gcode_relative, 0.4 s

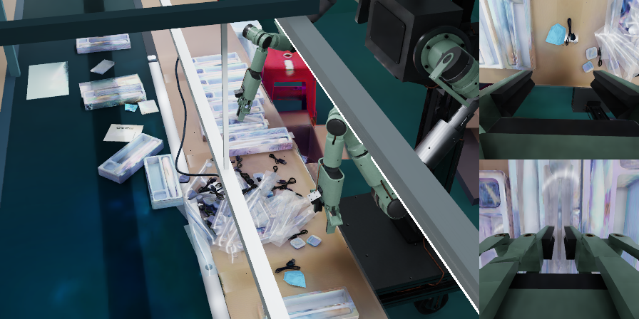R 512 -365 53, 29 -2 -96, -7 -100 0, 14. L 501 446 199, 1 -1 -100, 1 -100 1, 75. Base. Head -15 54. Camera 1074 1569 1363, -22 -76 -61, -96 28 0

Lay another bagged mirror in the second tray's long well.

T1 G91 G1 X0.0 Y0.0 Z0.0 A0.0 B0.0 C0.0 S49.3
